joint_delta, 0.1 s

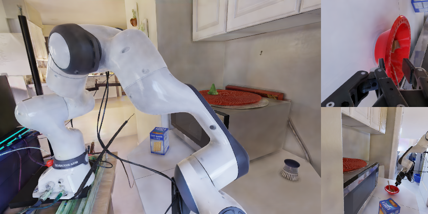R joints -44 41 7 -112 47 110 -59, 481 -133 64, 12 84 -53, 11 52 85, 33. Camera 287 -615 537, 14 95 -27, 99 -15 -4

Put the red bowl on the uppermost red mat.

R510506513474529550474499
